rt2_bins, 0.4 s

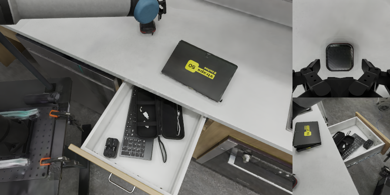R 598 446 67, 1 20 -98, 100 -2 0, 85. Camera 531 -243 653, 4 45 -89, 100 -8 0

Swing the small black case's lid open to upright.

0 128 127 128 128 128 128 0
